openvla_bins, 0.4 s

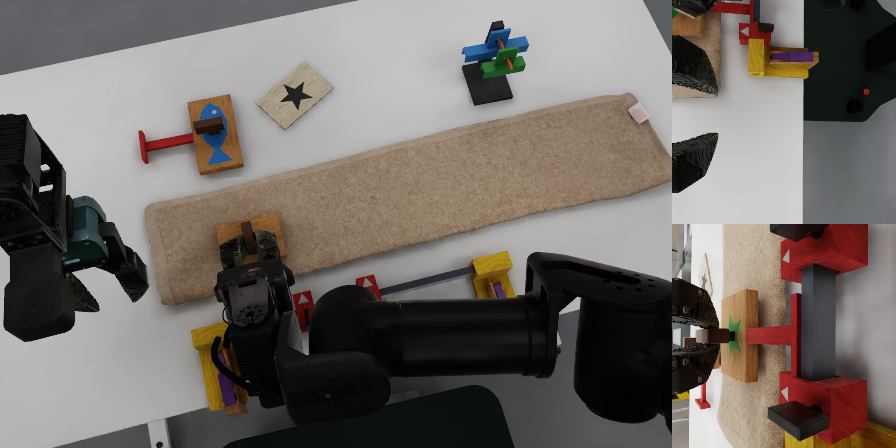R -120 19 842, -18 -44 88, -97 24 -8, 14. L -265 90 726, 6 55 83, -97 24 -9, 41. Camera 856, 0 -34 -94

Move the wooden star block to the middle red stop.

127 128 128 127 128 129 79 128 128 128 128 128 128 113
